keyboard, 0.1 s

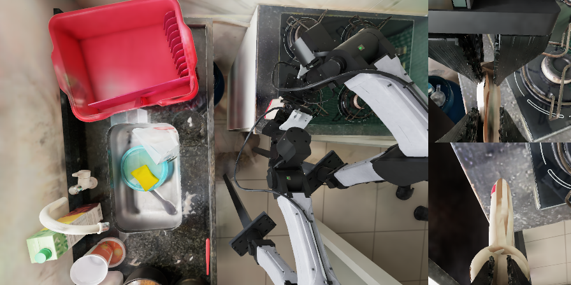R 275 536 106, -7 98 -19, 94 0 -34, 11. L 262 526 63, 28 57 77, 94 0 -34, 18. Camera 667, 6 100 -7, 100 -6 0

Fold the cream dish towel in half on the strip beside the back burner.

R> x11 L> z20
